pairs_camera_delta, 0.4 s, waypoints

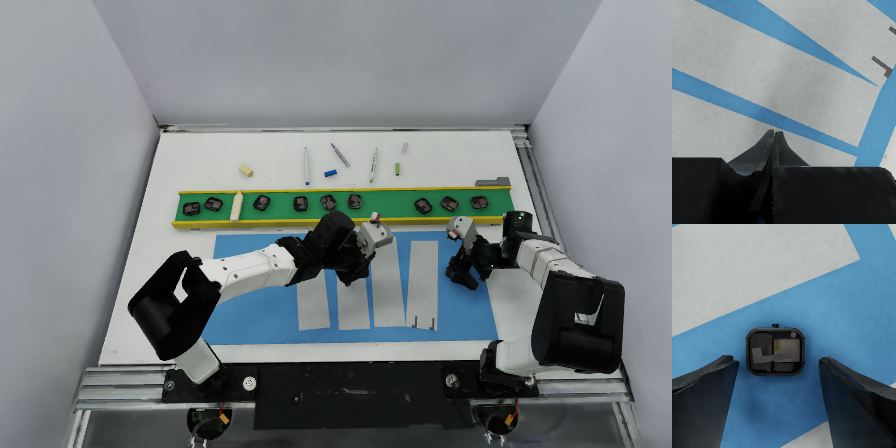R 307 107 1014, -55 10 83, 52 -73 44, 58. L 69 111 951, 73 15 67, 40 70 -59, 0. Camera 962, -1 -52 -86

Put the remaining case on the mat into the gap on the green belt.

R: position x=-8 y=-6 z=-3 rotation rx=+1.4 ry=-3.4 rz=+0.9 grip=+1
